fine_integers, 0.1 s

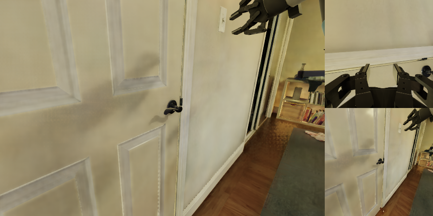R 635 -73 464, 90 -26 -34, -33 10 -94, 42. Camera 418 568 353, 62 -72 -31, -75 -66 1
63498,-7333,46374,-12731,17013,-11869,4224

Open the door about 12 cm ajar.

63362,-7076,46086,-12733,17024,-11849,4220
